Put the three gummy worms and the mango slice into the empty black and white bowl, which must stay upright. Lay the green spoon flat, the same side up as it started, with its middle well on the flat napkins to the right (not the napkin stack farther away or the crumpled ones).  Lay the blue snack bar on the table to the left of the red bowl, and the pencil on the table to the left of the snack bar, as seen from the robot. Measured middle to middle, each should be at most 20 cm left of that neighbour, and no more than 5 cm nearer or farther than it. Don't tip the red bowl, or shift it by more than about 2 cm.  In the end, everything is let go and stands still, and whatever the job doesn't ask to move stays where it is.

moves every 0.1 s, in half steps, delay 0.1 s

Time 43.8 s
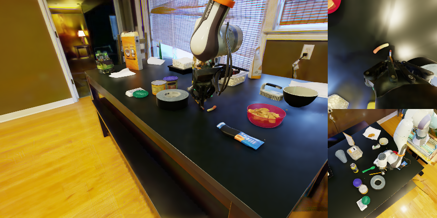C527 R536584417499600501401499484006e582433353

R502498495
R501474497
R502452499
R502408490
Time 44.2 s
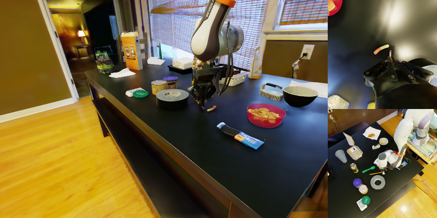C527 R537583416499600500401499484006e583432352

R503372479499498498494
R511358444498494496494
R519360414498490496494
R530396371500486496494
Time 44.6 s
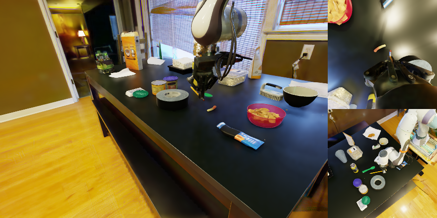C527 R535570413497600500401498483006e587423346

R541430342500482496494
R546470326502476495494
R545494322505474496494
R541512324505472497494
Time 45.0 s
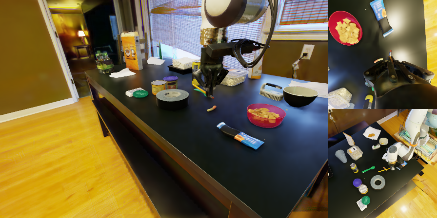C527 R539561390498600498404498473006e594411334

R536520326505472497494
R531524331506470499494
R527524335505466502494
R521526351505466502494
